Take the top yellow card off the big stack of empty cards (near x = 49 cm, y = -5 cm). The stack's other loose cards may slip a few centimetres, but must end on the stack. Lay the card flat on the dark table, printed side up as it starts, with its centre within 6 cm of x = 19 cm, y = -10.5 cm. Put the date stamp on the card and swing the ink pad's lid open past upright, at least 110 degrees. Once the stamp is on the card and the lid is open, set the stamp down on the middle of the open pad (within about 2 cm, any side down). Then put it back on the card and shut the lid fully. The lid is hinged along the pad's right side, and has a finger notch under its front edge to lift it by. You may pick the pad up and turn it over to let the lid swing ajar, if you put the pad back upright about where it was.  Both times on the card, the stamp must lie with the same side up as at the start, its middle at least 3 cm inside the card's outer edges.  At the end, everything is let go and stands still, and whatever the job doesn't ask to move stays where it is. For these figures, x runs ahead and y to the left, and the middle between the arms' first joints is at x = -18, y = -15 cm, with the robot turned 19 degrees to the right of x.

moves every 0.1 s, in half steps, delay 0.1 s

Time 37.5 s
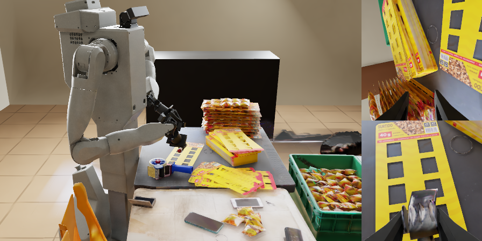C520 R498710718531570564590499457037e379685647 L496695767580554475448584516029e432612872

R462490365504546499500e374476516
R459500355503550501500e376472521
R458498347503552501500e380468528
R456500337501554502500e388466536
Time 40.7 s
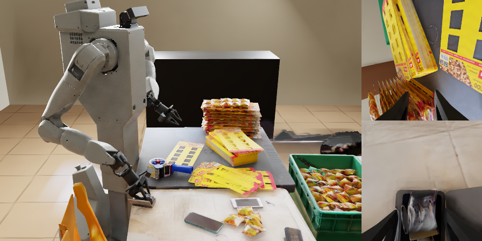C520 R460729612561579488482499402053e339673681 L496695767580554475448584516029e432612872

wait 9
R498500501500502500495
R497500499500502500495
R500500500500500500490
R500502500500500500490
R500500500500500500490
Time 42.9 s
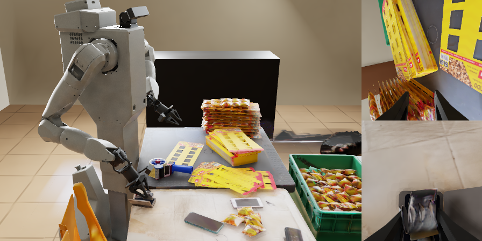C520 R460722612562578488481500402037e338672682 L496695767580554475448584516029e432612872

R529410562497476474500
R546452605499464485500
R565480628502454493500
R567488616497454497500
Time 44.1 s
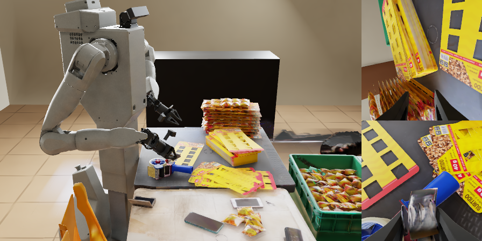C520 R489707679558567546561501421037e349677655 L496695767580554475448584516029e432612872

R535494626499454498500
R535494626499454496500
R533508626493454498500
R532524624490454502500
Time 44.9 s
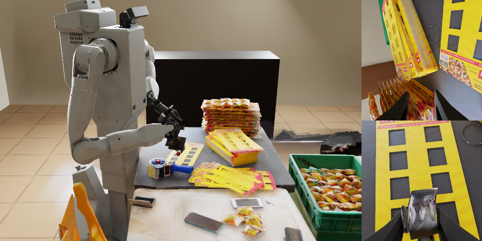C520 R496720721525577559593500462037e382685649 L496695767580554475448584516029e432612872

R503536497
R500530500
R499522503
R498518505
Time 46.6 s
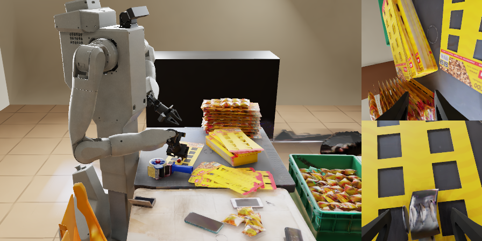C520 R497729721524579557593500462069e382686652 L496695767580554475448584516029e432612872

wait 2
R502474499
R502446499
R504402492514502493500
R507378483528504488500
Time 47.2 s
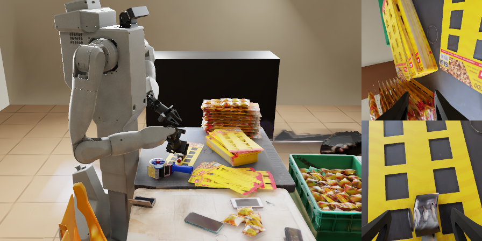C520 R497722722524577559593501462069e382686651 L496695767580554475448584516029e432612872

R493408432528514494495
R475450396520522503495
R468492369512530510490e415482488
R465508366509530512490e421482492
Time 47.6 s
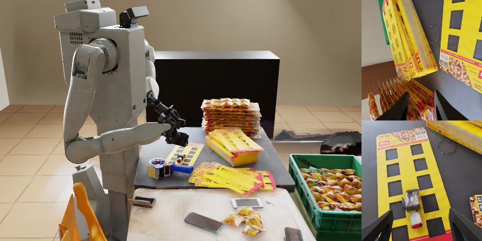C520 R498704706535566567587504451062e374684649 L496695767580554475448584516029e432612872

R467510372509530514490
R469504373509528514490
R470504369507530514490
R466506365507530512490
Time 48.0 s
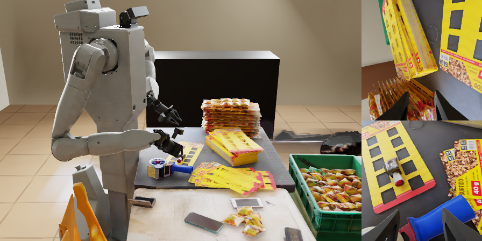C520 R493705678544565562574514434046e362681648 L496695767580554475448584516029e432612872

R458506373509530512490
R453508376509530514490
R447508377509530514490
R443506378509530514490
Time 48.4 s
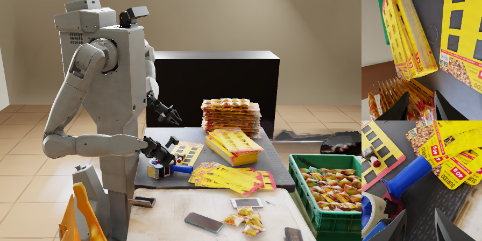C520 R487704651552565555556523421031e354678647 L496695767580554475448584516029e432612872

R435508379509532514490
R431510385509530514490
R428510388511530513490
R429510385511530513491
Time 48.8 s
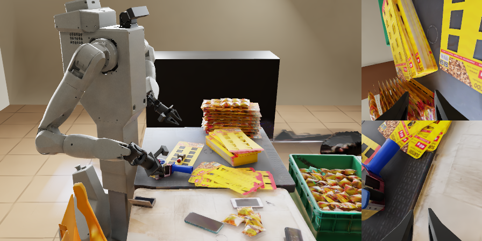C520 R475704626558567547536531412015e346675647 L496695767580554475448584516029e432612872

R428508383511532513493
R429506385509532514495
R431518386509532514500e481486488
R434528388511534513500e486488486
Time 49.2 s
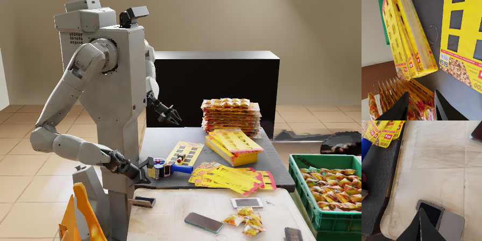C520 R461705602562569538513539409000e342672647 L496695767580554475448584516029e432612872

R452568420512534515500
R469598449509534514500
R490592491510524509500
R502570506508516505500
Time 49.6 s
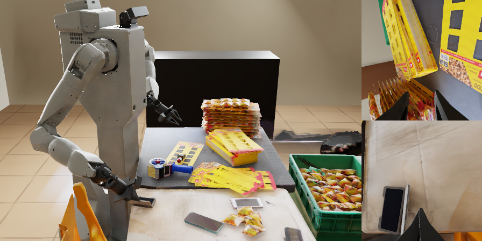C520 R452718587563572528489545411000e343673648 L496695767580554475448584516029e432612872

R504532505504508501500
R504506494
R502498495
R501498497
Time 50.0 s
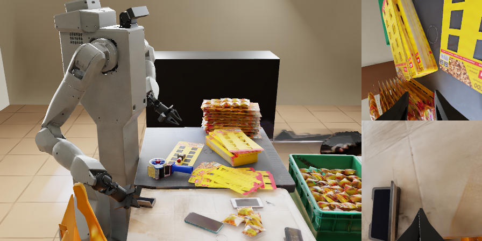C520 R452725588564572527483548414000e346676653 L496695767580554475448584516029e432612872

R501498497
Re495496491
hold
hold
R499502503
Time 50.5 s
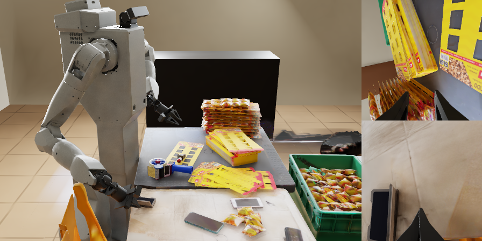C520 R453724587564572526483547413000e346676653 L496695767580554475448584516029e432612872

R499502503
R499502503
hold
hold
hold
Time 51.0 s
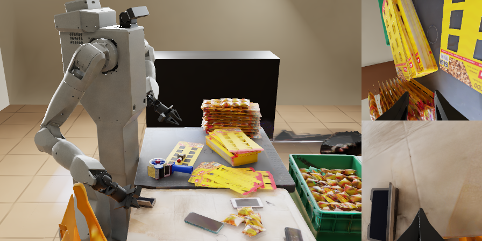C520 R453724587564572526483547413000e345675653 L496695767580554475448584516029e432612872

hold
R503500514
R503500526500502500500
R502498535501504502500
R502502540501506502500
R502494535
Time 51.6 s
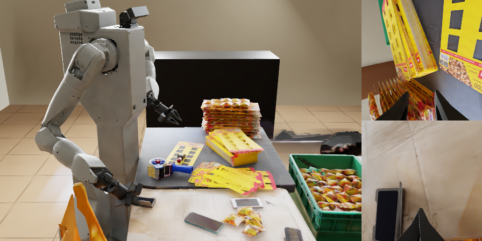C520 R453724591564572525482547413000e345676656 L496695767580554475448584516029e432612872

R503486531
R504480528
R505480530496500501500e485494516
R507482536492500501500e483492523
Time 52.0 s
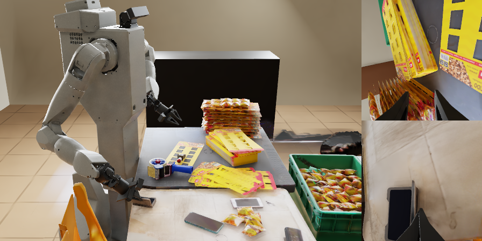C520 R454721597564573524480546413000e344676662 L496695767580554475448584516029e432612872

R505486545492500503500
R507492549487500505500
R506498551482500504500
R506506551476500504500e495496568
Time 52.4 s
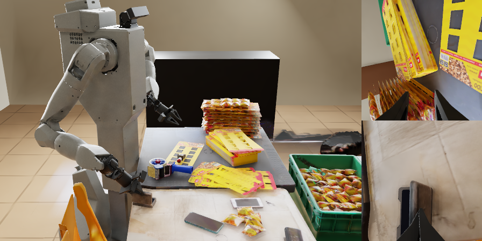C520 R456719605563576518480538410000e341674667 L496695767580554475448584516029e432612872

R504514554470500506500
R504522547470502506500
R504524541472500506500
R499528528475502507500
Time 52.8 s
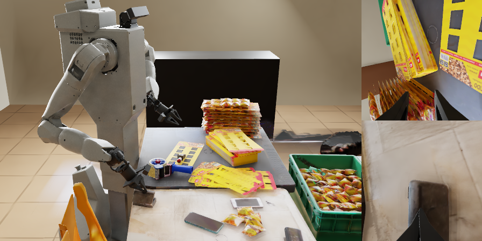C520 R457722615559580501479518404000e340673679 L496695767580554475448584516029e432612872

R499530522477500506500
R500524513482500504500
R499524509488500502500
R499520503494502500500
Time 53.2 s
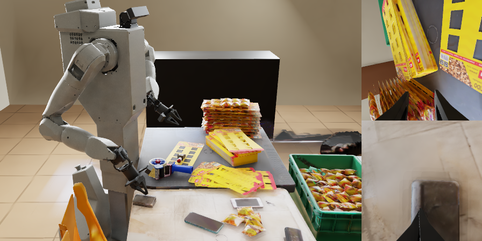C520 R458727618557582489478502402000e339672686 L496695767580554475448584516029e432612872

R496522501496502501500
R496514501
R498506501
R499480498
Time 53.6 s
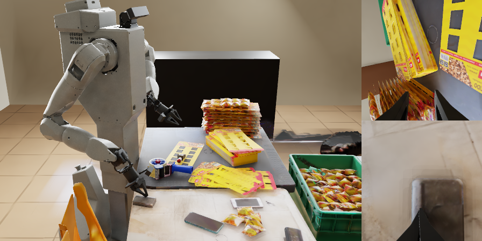C520 R458730619556582487478500403000e339671688 L496695767580554475448584516029e432612872

R499460498
R485436501498500501540
R474422503500500500540
R461424503498500501540
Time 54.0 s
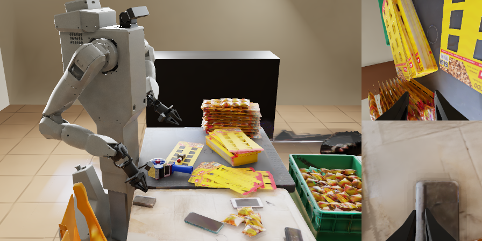C520 R457722620556582487478500403021e337670688 L496695767580554475448584516029e432612872

R457432505498500501540
R467450508501500502540
R474462503501500502531
R488480502500500500515
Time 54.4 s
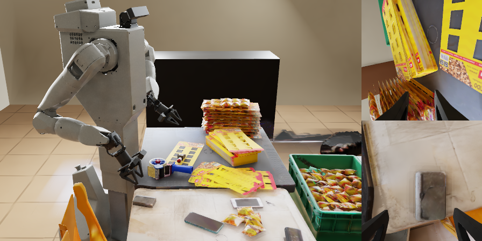C520 R450710621556582487478499403079e330665689 L496695767580554475448584516029e432612872

R495492498500500500505
hold
hold
hold
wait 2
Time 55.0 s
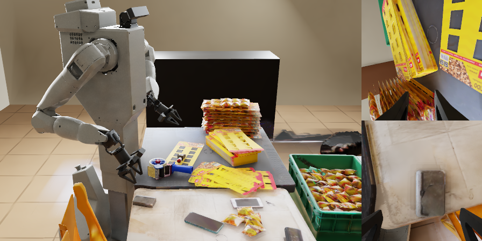C520 R449708621556582487478500403088e329664689 L496695767580554475448584516029e432612872

hold
hold
hold
hold
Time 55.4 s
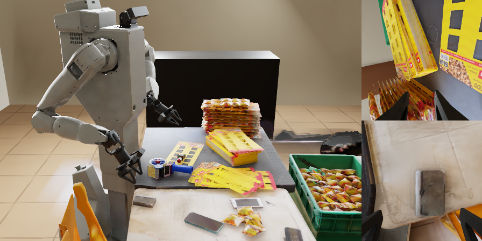C520 R449708621556582487478500403088e329664689 L496695767580554475448584516029e432612872

hold
hold
hold
hold
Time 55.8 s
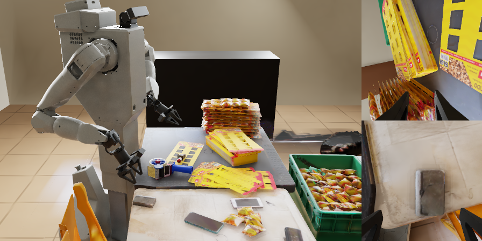C520 R449708621556582487478500403088e329664689 L496695767580554475448584516029e432612872

done
